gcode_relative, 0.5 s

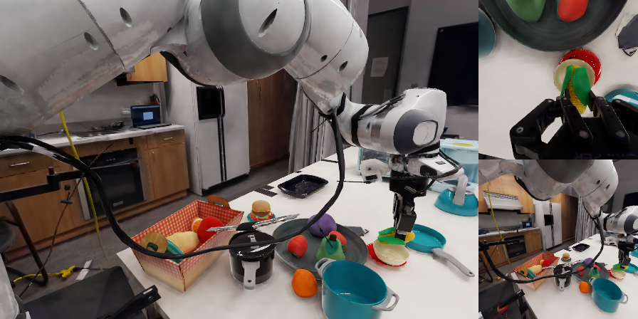R 748 -158 85, 0 1 -100, 91 42 0, 31. Camera 117 -318 433, 60 75 -26, 78 -63 -3

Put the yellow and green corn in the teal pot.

G91 G1 X-35.8 Y0.9 Z23.9 A0.0 B0.1 C20.5 S0.0
